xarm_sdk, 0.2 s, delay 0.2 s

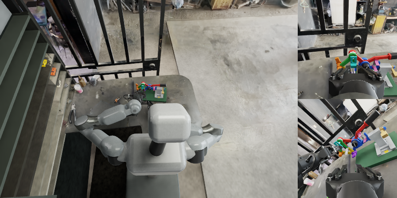R 439 28 133, 86 39 -34, 8 -74 -66, 26. L 542 76 162, 85 -17 -49, -16 -99 5, 20. Camera -184 39 1283, 49 -1 -87, -2 -100 0
right.set_servo_cartesian([439.2, 28.5, 133.0, -116.9, -41.9, -46.6])
right.set_gripper_position(248)
left.set_servo_cartesian([542.2, 75.8, 162.1, 174.1, -60.2, -4.3])
left.set_gripper_position(186)

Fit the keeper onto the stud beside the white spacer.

right.set_servo_cartesian([439.2, 28.5, 132.9, -116.8, -41.8, -46.6])
right.set_gripper_position(255)
left.set_servo_cartesian([544.2, 76.4, 162.0, 174.4, -59.2, -4.6])
left.set_gripper_position(0)
